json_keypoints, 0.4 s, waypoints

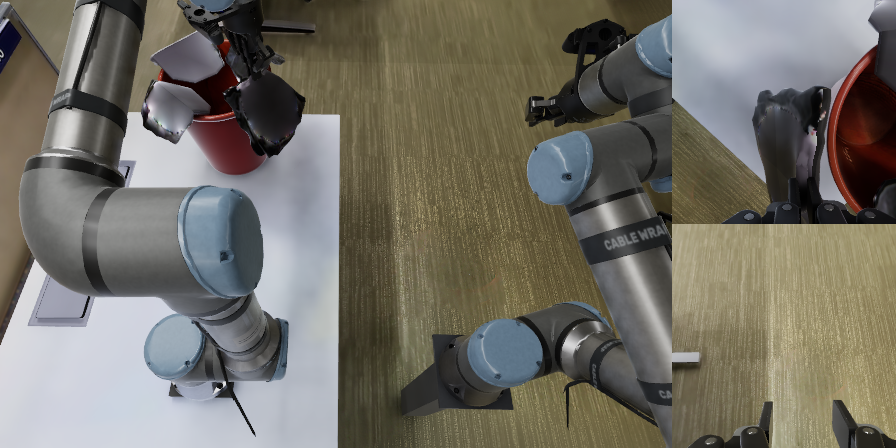R 377 -372 1197, 47 -1 -88, -2 -100 1, 44. L 512 186 1174, -1 0 -100, 70 71 0, 9. Camera -161 9 1763, 48 0 -88, 2 -100 1
{"right": {"points": [320.7, -370.0, 1303.3, 377.2, -339.8, 1196.9, 375.9, -403.7, 1197.2]}, "left": {"points": [512.7, 185.7, 1294.5, 522.1, 195.8, 1174.4, 501.9, 175.5, 1174.5]}}

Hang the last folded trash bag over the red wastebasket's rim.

{"right": {"points": [320.8, -370.1, 1303.3, 377.3, -339.6, 1196.9, 376.0, -404.1, 1197.3]}, "left": {"points": [590.8, 268.1, 1244.8, 597.3, 275.2, 1124.7, 583.1, 261.0, 1124.8]}}
